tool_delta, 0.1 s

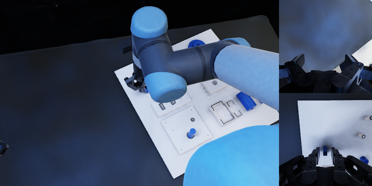R 19 707 367, 0 100 1, 89 0 46, 26. L -276 443 130, 1 100 -1, 86 -1 -51, 85. Camera 748, 0 90 44, 100 0 0

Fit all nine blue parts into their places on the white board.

R499500502500500500499
